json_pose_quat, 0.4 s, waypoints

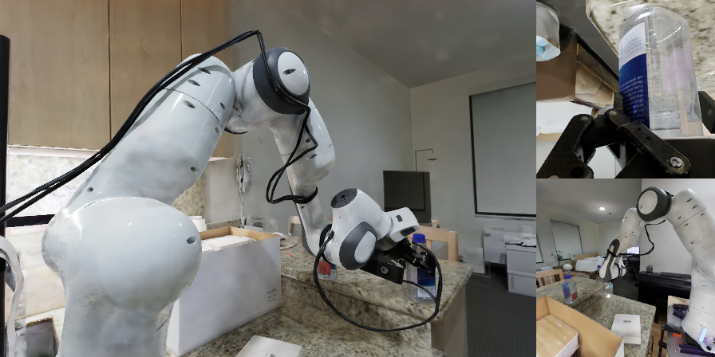R 718 -131 202, 74 -25 -63, 33 95 1, 70. Camera -90 -342 455, 72 70 2, 70 -72 -3
{"arm": {"position": [0.718, -0.131, 0.202], "rotation": [0.425, 0.152, 0.890, -0.066], "gripper": 0.070}}

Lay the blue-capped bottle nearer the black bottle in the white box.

{"arm": {"position": [0.702, -0.125, 0.260], "rotation": [0.417, 0.152, 0.894, -0.068], "gripper": 0.030}}
